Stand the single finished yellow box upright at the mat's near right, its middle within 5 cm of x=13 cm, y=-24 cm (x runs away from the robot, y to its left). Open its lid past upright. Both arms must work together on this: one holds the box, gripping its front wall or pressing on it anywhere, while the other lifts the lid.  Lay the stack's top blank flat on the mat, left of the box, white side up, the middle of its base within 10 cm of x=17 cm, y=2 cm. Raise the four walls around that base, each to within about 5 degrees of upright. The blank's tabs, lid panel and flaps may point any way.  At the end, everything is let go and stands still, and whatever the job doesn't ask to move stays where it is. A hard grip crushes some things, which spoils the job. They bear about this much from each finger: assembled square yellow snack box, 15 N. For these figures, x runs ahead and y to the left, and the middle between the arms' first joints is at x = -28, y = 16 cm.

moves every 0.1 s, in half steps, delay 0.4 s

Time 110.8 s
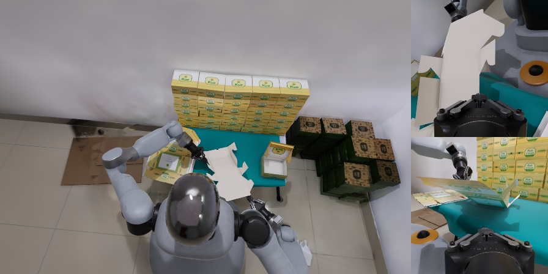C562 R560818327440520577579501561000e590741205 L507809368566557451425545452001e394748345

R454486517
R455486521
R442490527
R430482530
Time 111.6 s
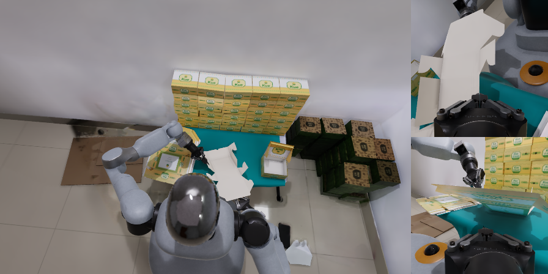C562 R539816332440519578579501561000e576750201 L507809368566557451425545452001e394748345

R473478538
R487484517 L503502495507502505499
R497490507 L505506493514504510499
R499496504 L510504488516508517499
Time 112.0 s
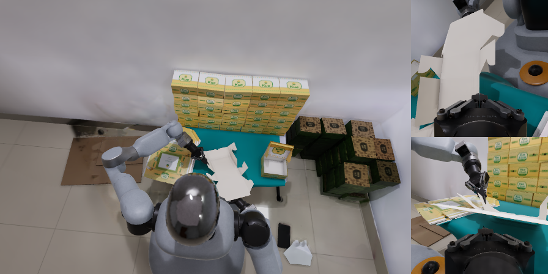C562 R529813341440519578579502561000e573756203 L507809368566557451425545452001e393746346

R500502502 L512506486516508521499
R498506502 L515504485517510527499
R499510504 L513506485516510532499
R498510509 L516506487516510532499
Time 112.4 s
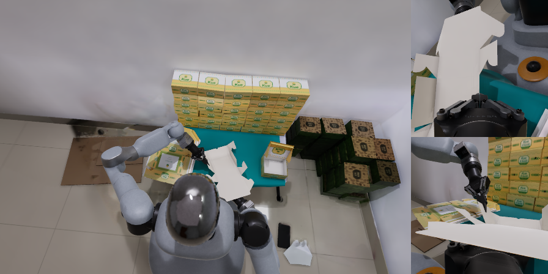C562 R526810344440518578579502561000e572759205 L507810368562564454422544455001e394745347

R498512511 L516508487514508532499
R496514513 L516510487515506534499e560448548
R496516513 L514510489514506532499e564440547
R498510509 L505508495510506520499
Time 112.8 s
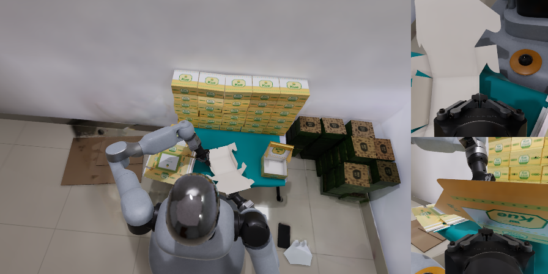C562 R526811345440518578579502561000e572760206 L510811366544580460412531464001e400741352

R500508508 L502508498507502515499
R498510509 L500510500507500517499e537458522
R498510511 L506508497507502517499e548448526
R498508509 L500506502507502513499
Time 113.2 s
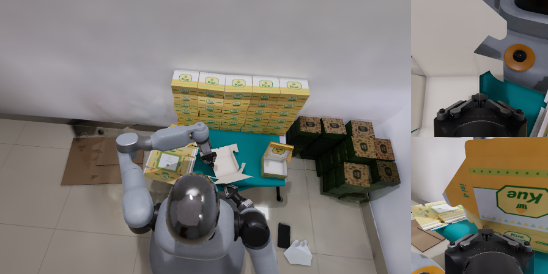C562 R525813347440518578579502561000e571762207 L513813364525591467406515470001e411733361

R498502509 L501504504502500512499
R498500509 L501502504498498513499
R498498511 L503502504498500509499e535460514
R497498507 L499502504e520462508
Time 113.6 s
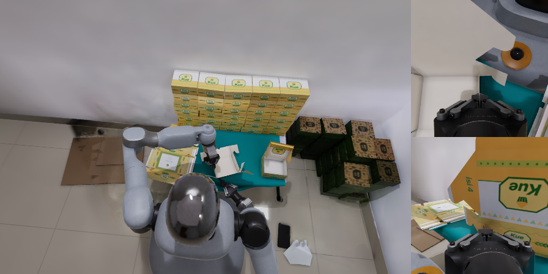C562 R525815349440518578579502561000e571764209 L514814363515595471404506471001e419726365

L494502509
L497502505
hold
hold
